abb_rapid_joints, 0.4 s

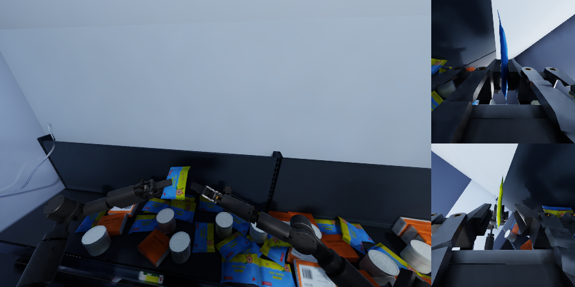R joints -67 74 49 -111 55 25 33, 508 59 275, 50 86 6, 52 -25 -82, 39. L joints -110 -90 79 -92 -101 86 4, 532 169 274, 16 -96 25, -45 15 88, 8. Torso joints 285. Base. Camera 107 -1 653, 90 -1 -44, 0 -100 1
T_ROB_R: MoveAbsJ [-66.7,74.4,49.4,-110.6,54.7,24.9,32.6], vmax, fine, tool0;
T_ROB_R: g_MoveTo 39.3;
T_ROB_L: MoveAbsJ [-109.7,-89.5,79.3,-92.1,-100.6,86.4,3.5], vmax, fine, tool0;
T_ROB_L: g_MoveTo 8.0;
Set_torso [284.5];
Set_base [0.0,0.0,0.0];

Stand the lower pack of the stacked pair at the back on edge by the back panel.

T_ROB_R: MoveAbsJ [-73.1,78.8,48.7,-109.3,53.0,19.6,33.3], vmax, fine, tool0;
T_ROB_R: g_MoveTo 41.1;
T_ROB_L: g_MoveTo 2.1;
